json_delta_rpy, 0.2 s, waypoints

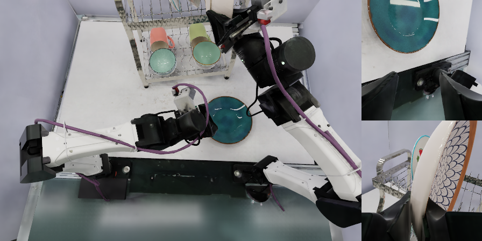R 322 -62 485, 74 61 28, 61 -78 9, 11. L 138 -81 192, 50 -56 -66, 2 -76 65, 60. Camera -38 -2 827, 30 1 -95, 4 -100 0

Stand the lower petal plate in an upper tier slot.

{"right": {"position": {"x": 24.0, "y": -6.4, "z": 44.5}, "rotation": {"roll": 1.7, "pitch": -5.5, "yaw": 1.3}, "grip": 0.00}, "left": {"position": {"x": 15.0, "y": 0.6, "z": -49.8}, "rotation": {"roll": 4.5, "pitch": -1.4, "yaw": 6.6}}}
